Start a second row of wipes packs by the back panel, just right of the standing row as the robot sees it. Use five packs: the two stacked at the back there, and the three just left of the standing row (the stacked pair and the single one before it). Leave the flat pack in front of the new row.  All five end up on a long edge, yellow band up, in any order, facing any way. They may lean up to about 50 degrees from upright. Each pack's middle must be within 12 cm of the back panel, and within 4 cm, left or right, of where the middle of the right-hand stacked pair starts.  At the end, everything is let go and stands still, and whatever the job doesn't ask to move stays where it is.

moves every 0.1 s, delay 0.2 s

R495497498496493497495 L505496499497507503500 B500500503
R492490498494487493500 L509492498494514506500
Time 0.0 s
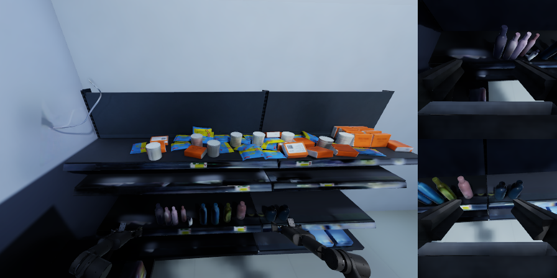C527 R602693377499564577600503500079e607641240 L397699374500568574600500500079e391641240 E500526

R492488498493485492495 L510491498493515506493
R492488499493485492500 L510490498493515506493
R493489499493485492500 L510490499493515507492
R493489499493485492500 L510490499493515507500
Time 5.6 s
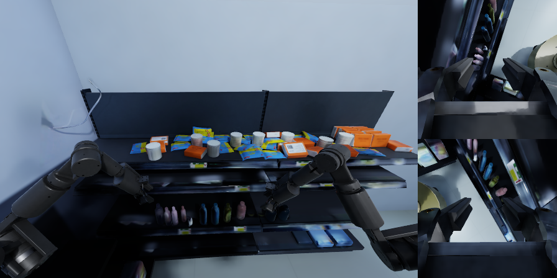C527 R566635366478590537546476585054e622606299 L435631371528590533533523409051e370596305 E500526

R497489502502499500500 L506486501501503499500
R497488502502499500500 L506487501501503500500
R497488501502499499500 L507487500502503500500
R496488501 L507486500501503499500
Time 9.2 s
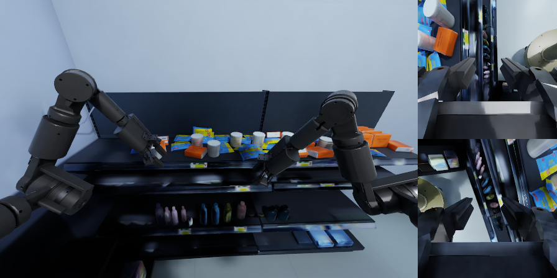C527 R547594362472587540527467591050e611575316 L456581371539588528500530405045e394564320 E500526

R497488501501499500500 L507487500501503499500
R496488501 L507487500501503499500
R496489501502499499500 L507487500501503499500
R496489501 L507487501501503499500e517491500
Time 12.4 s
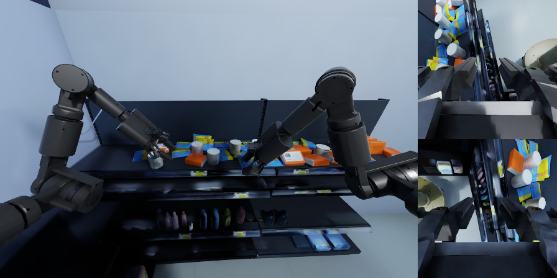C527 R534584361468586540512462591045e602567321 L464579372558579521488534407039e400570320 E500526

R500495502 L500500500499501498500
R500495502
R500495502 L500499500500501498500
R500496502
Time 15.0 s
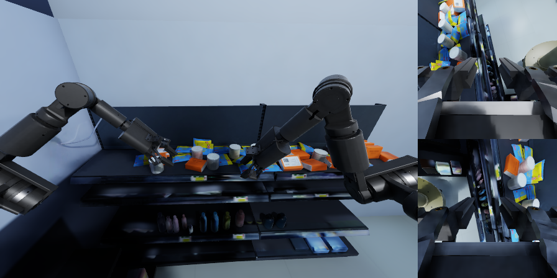C526 R534589363468585542512460591045e604572322 L465587375561577520487535407039e371560317 E500526

R500508499 L498510498e478468489
R500509499 L498511499e481469490
R500509499 L498512499e484470491
R500509499 L498511499e486471492
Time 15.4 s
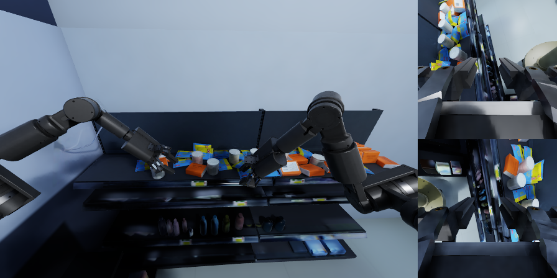C526 R537600361468585542513460591045e609580318 L469597372561577520487535407039e367557312 E500526

R500509499 L498511499
R499509499 L499511499
R500511499 L499512499
R500509499 L499510499
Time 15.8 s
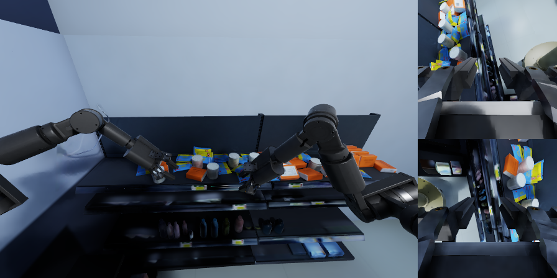C526 R534606359468585542512460591045e608585315 L466604370561577520487534407039e362557307 E500526

R500506500 L500507500
R500503500 L500504500
L500502500
hold
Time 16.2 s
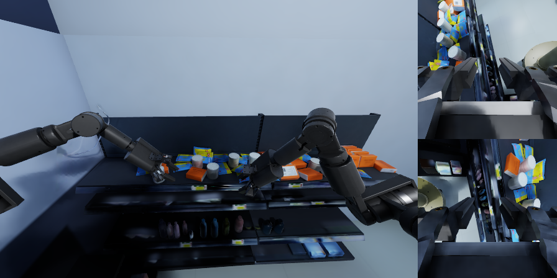C526 R534608358467585542512460591045e609587314 L465606370561577520487534407039e361556307 E500526

hold
B504497501
B508494502
B512492503
B515490503
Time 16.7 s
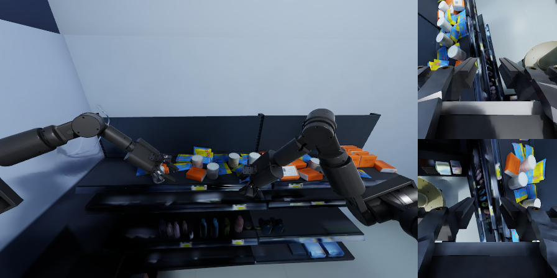C526 R534609359467585542512460591045e609587314 L465606370561577520488534407039e361556307 E500526

B516489503
B516489504
B516489504
B516489504
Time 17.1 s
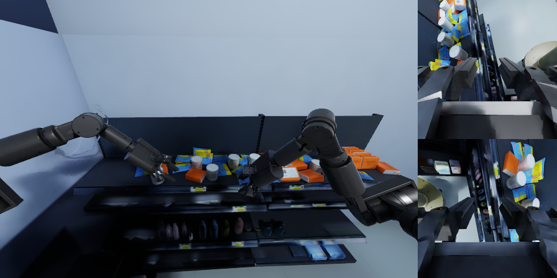C527 R533610355468585542513460591045e607588310 L464608367561577520487534407039e360558305 E500526

B516489503
B516489503
B516489504
B516489504
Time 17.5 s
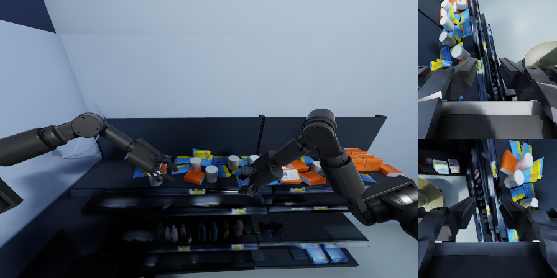C526 R534608363468585542513460591045e608586318 L465606375561577519486534407039e360555313 E500526

B516489504
B515489504
B515489504
B515489503
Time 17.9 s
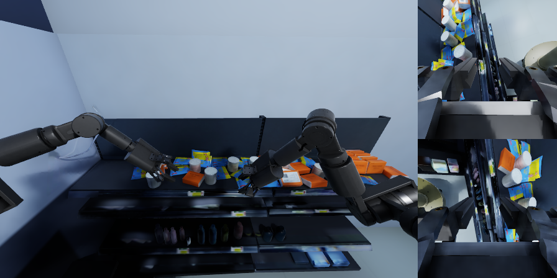C526 R535609362467585542512460591045e610587317 L467607373561577520488534407039e362557310 E500526

B516490503
B516490504
B516489504
B516489504
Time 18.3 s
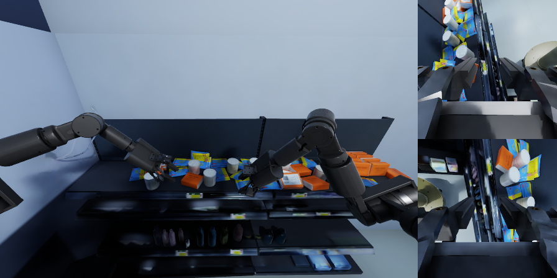C526 R533610362468585542513460591045e607588317 L464608374561577520487534407039e359557312 E500526

B516489504
B516489503
B516489503
B515489504
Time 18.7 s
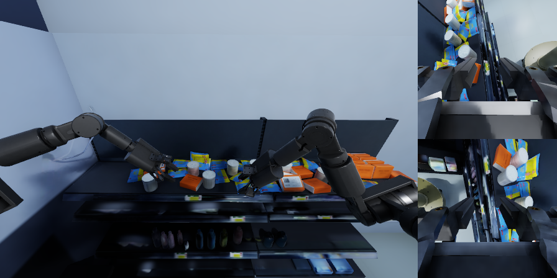C527 R532608359467585542512460591045e607586315 L463605370561577520487534407039e359555308 E500526

B515489504
B515489504
B516489504
B516489504
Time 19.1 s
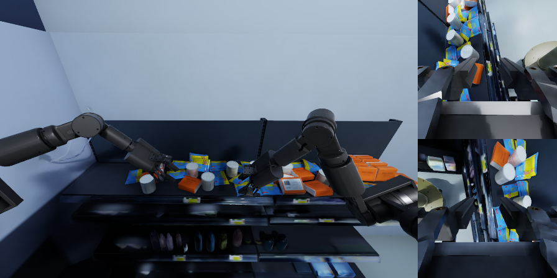C527 R532608363467585542512460591045e606586318 L463606374561577520487534407039e359556311 E500526

B516489503
B516489503
B516489504
B516489504
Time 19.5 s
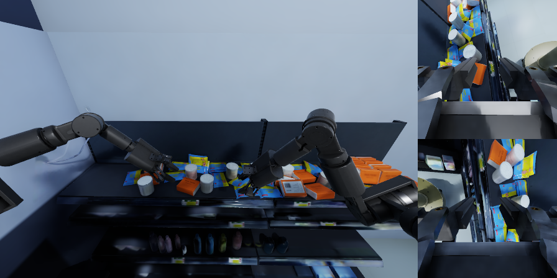C527 R533608363467585542511460591045e608586320 L464606374561577521489534407039e360556310 E500526

B516489504
B516489504
B515489504
B515489504
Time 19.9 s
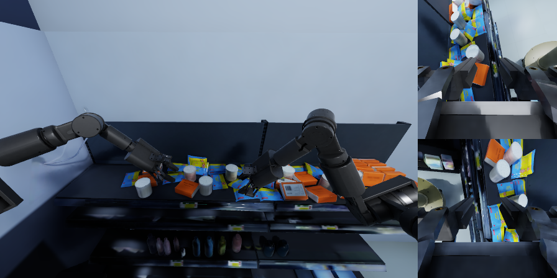C526 R532606360468585542513460591045e607585315 L464604372561577520487534407039e359554309 E500526

B515489503
B516490503
B516490504
B516489504
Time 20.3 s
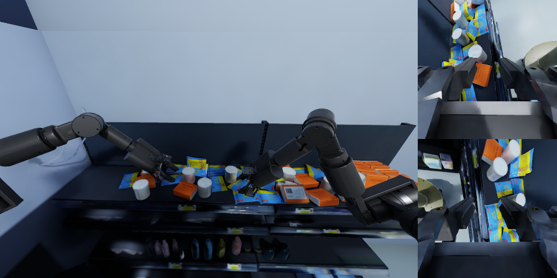C526 R532605360468585542513460591045e606583315 L463602372561577519487534407039e358552310 E500526

B516489504
B516489504
B516489504
B516489503
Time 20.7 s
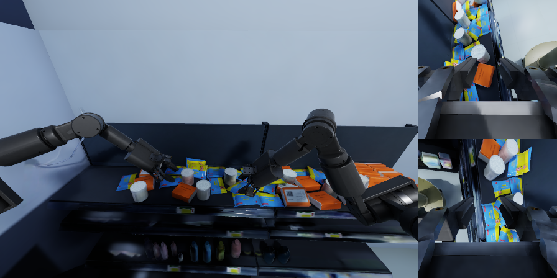C526 R530607358468585542513460591045e605585313 L462605370561577520487534407039e357555307 E500526

B515489503
B515489503
B515489503
B516489504
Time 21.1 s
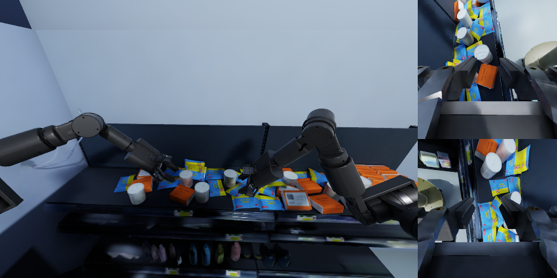C526 R533606360468585542513460591045e607584315 L464603371561577520487534407039e360553309 E500526

B516489504
B516489504
B516489504
B516489504
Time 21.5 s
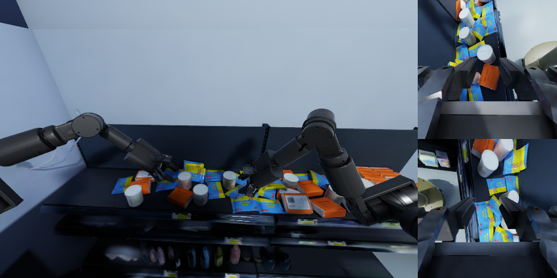C526 R535604364468585542513460591045e609582318 L466602376561577519486534407039e361552314 E500526

B516489504
B515489504
B515489504
B515489503
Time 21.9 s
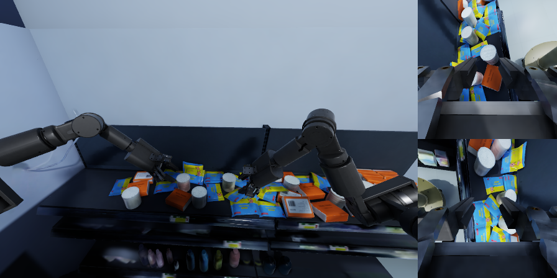C527 R532610361468585542513460591045e607589316 L464608372561577520487534407039e359558310 E500526

B516489503
B516489503
B516489504
B516489504
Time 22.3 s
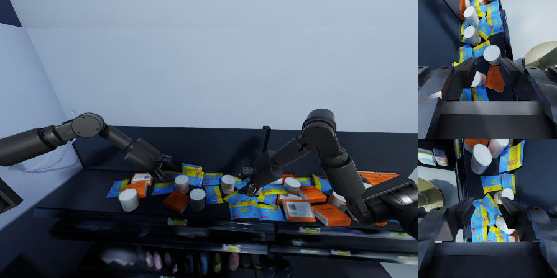C526 R536606360468585542513460591045e610584315 L467604371561577520487534407039e362554309 E500526

B516489504
B516489504
B515489504
B515489504
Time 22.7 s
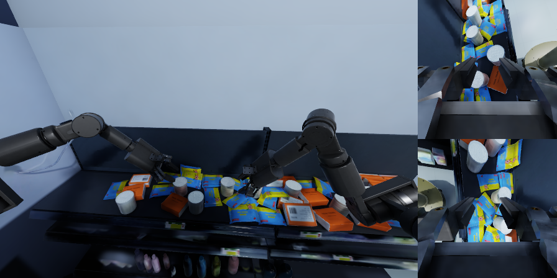C527 R536608359468585542513460591045e611586314 L467606371561577520487534407039e363555309 E500526

B515489504
B516489504
B516489503
B516489503
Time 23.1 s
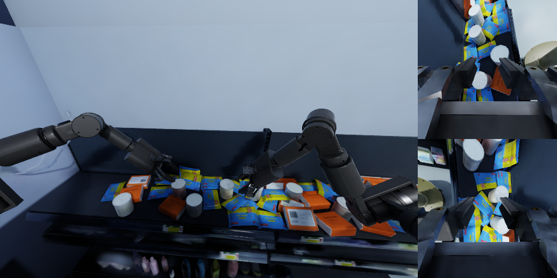C527 R532609361468585542513460591045e607587316 L464606373561577520487534407039e359556311 E500526

B516489503
B516489504
B516489504
B515489504
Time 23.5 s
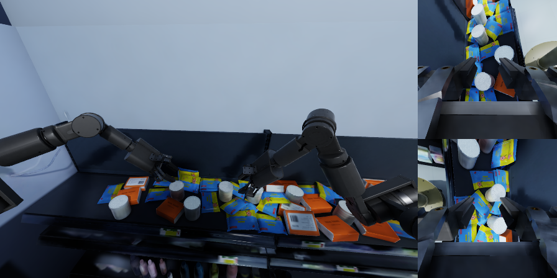C527 R535608365467585542511460591045e610586321 L466605375561577521488534407039e362555311 E500526

B515489504
B515489503
B516489504
B516489504
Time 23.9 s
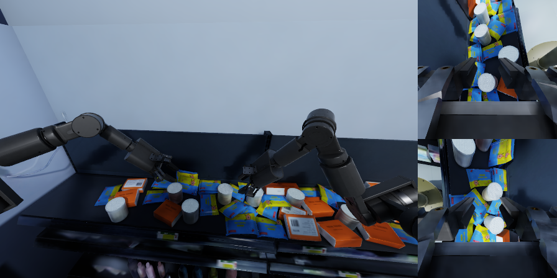C526 R532607357468585542513460591045e607585312 L463604368561577520487534407039e359554306 E500526

B516489504
B516489504
B516489503
B515489503
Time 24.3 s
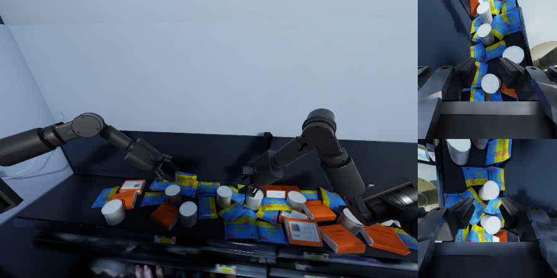C527 R534604357468585543514460591045e608582311 L465601369562577519486534407039e360551308 E500526

B515489503
B515489504
B516490504
B516490504
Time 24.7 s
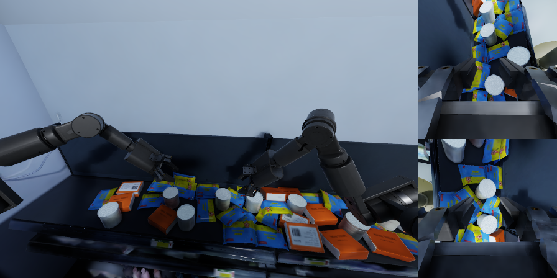C527 R532605361467585542512460591045e606583316 L463603372561577520487534407039e359553309 E500526

B516489504
B516489504
B516489504
B516489503
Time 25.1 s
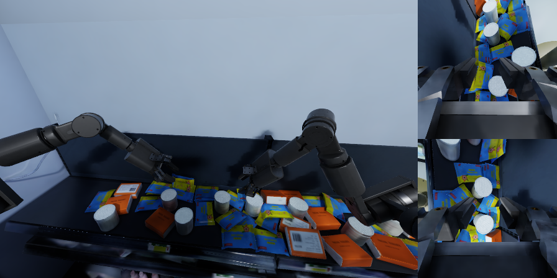C526 R532608363468585542513460591045e607586318 L464606374561577520487534407039e359555312 E500526

B515489503
B515489503
B515489504
B516489504
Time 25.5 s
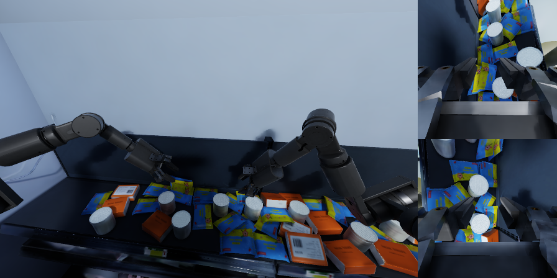C526 R530608357468585542513460591045e604586312 L461605369561577520487534407039e357555306 E500526

B516489504
B516489504
B516489504
B515489503
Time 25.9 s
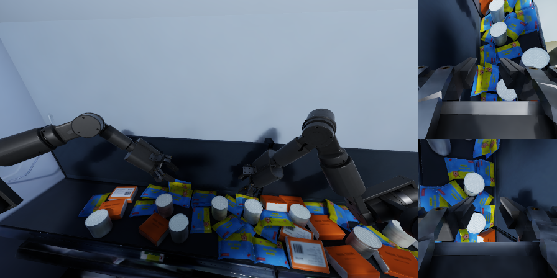C526 R533608362467585542512460591045e608586317 L464605373561577520488534407039e360555310 E500526

B515489503
B515489504
B516489504
B512492503
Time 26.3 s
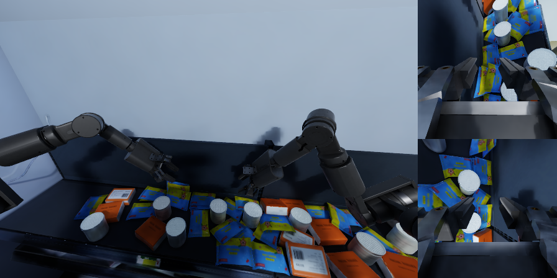C526 R534608363467585542512460591045e608587318 L465606374561577520488534407039e361556310 E500526

B508495502
hold
hold
hold
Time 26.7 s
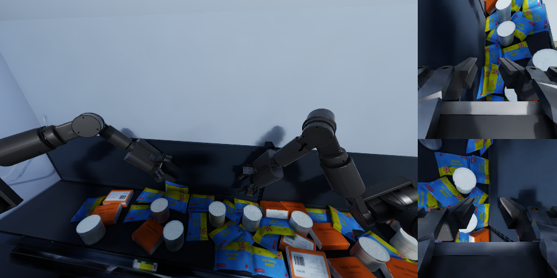C527 R533608361467585542512460591045e608586317 L465606372561577520488534407039e360556309 E500526

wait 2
L505503500500498502500
L509507500500496504500
L510508500500496505500
L507504500500498503500e511515506
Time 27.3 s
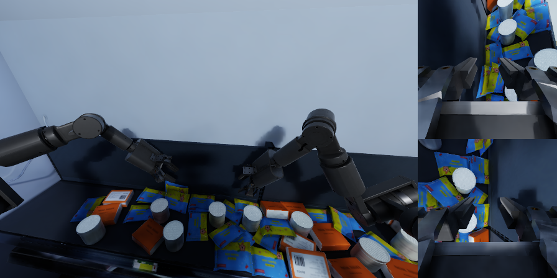C527 R533608361467585542512460591045e608586317 L466607373558578522490534406039e362557310 E500526

L506504500500498502500e511517506
L510507500500496503500
L511509500500496505500
L506504500500498503500e514513506
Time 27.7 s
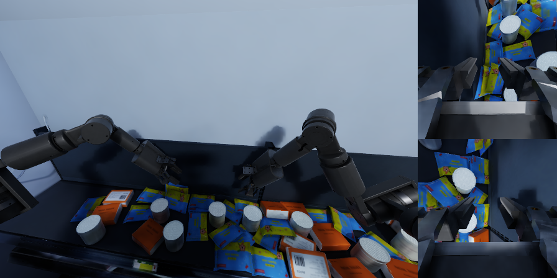C527 R533608361467585542512460591045e608586317 L469610373554581524492533406039e367561313 E500526

L506504500501497503500e516519506
L509509500500495504500
L510509500500496505500
L506505500500498503500e517513505
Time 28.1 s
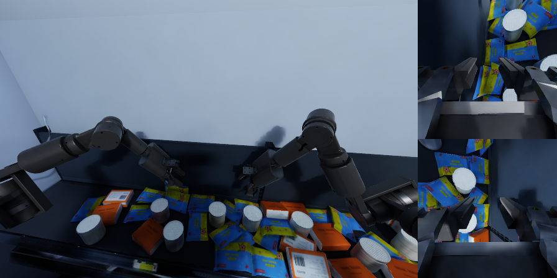C526 R533608361467585542512460591045e608586317 L472613373548584527496533406039e373565316 E500526

L506504500500498503500e519519504
L509509500500496504500
L510509500500496504500
L506505500500498503500
